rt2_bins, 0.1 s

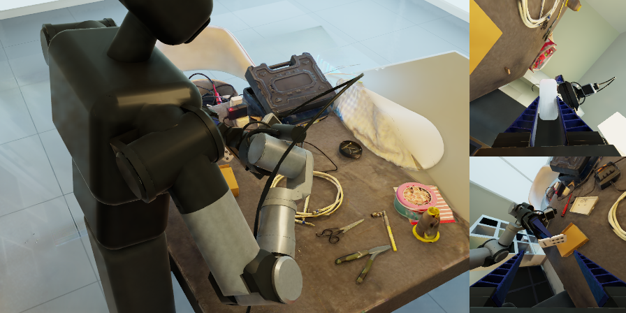R 258 62 228, 12 87 -47, 47 -47 -75, 103. L 262 125 180, 7 -98 -17, 60 -9 80, 37. Camera -250 -803 1019, 40 66 -63, 86 -52 0

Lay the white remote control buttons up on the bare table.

0 127 128 127 125 127 127 1 128 127 129 123 135 128 255
